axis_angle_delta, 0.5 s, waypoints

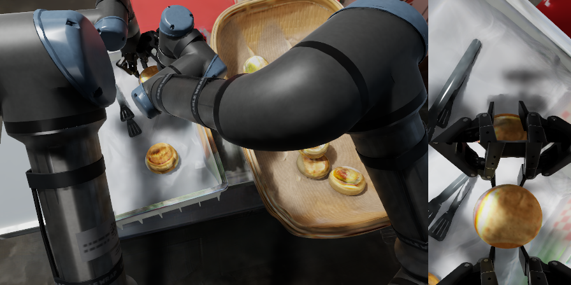R 671 134 118, 16 22 -96, 82 -57 0, 38. L 737 224 114, -3 -4 -100, 81 -58 0, 39. Camera 72 -11 894, 45 0 -89, -2 -100 -1

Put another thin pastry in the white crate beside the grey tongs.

right position: 0.5 2.2 -3.2; rotation: 0.19 -0.32 -0.93 0.6; gripper: 3.8
left position: 0.4 2.1 -3.1; rotation: -0.64 -0.33 -0.69 0.6; gripper: 3.9
